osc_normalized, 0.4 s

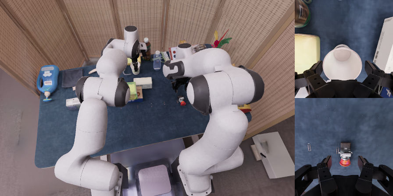R 466 -257 101, -26 -5 -97, 17 -99 0, 54. L 712 31 81, -3 1 -100, -100 -10 2, 85. Camera -83 4 1101, 46 -3 -89, -10 -99 -2

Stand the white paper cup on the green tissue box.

[0.000, 0.000, 0.000, -0.001, 0.000, -0.004, -0.28, -0.002, 0.000, -0.073, 0.000, 0.000, 0.000, -1.00]
